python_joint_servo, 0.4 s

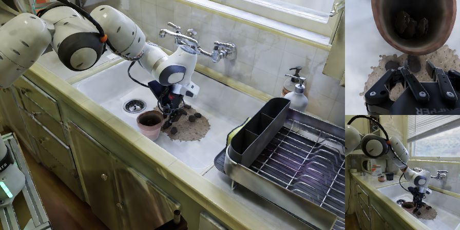R joints -13 53 16 -86 -8 127 11, 649 34 43, -20 12 -97, 12 99 10, 41. Camera 91 -843 918, 43 64 -63, 83 -56 0
arm.servo_j([-0.220, 0.925, 0.284, -1.498, -0.136, 2.214, 0.184])
arm.gripper.move(0.041)

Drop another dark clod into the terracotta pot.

arm.servo_j([-0.207, 0.937, 0.271, -1.528, -0.152, 2.278, 0.210])
